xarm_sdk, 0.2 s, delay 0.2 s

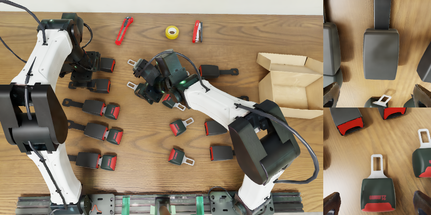R 391 62 76, 33 61 -72, 88 -48 -1, 72. L 412 229 83, -3 -16 -99, 100 -8 -2, 76. Camera 60 28 788, 33 -4 -94, -2 -100 3
right.set_servo_cartesian([391.4, 62.4, 75.8, -179.5, -43.6, 60.8])
right.set_gripper_position(642)
left.set_servo_cartesian([411.5, 229.5, 83.4, -178.9, 9.5, 85.6])
left.set_gripper_position(682)

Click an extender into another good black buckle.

right.set_servo_cartesian([390.4, 64.5, 61.2, -179.8, -42.9, 61.2])
right.set_gripper_position(755)
left.set_servo_cartesian([412.5, 230.4, 68.8, -179.1, 9.8, 85.2])
left.set_gripper_position(684)
